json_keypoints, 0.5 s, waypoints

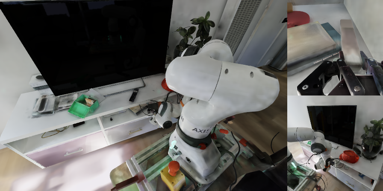R 484 -175 28, 86 -26 -44, -30 -95 0, 35. Camera -129 297 898, 62 -38 -68, -52 -85 0
{"arm": {"points": [381.4, -142.7, 81.2, 492.3, -148.3, 27.9, 476.0, -200.7, 27.8]}}

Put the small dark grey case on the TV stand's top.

{"arm": {"points": [376.3, -140.5, 96.6, 482.0, -162.7, 43.3, 476.0, -182.0, 43.2]}}
